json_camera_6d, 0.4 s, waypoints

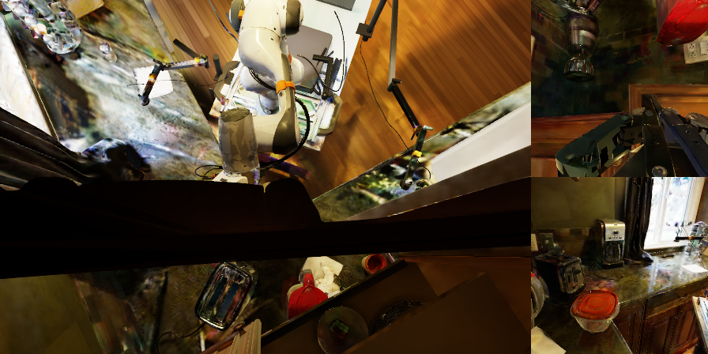R -43 170 845, 8 91 40, 99 -10 3, 0. Camera 1396, 0 -23 -97
{"arm": {"position": [-0.043, 0.170, 0.845], "rotation": [-0.066, -0.395, 0.916, 0.995, -0.097, 0.029], "gripper": 0.000}}

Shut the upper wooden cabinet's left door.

{"arm": {"position": [-0.030, 0.245, 0.824], "rotation": [-0.089, -0.369, 0.925, 0.989, -0.142, 0.039], "gripper": 0.000}}
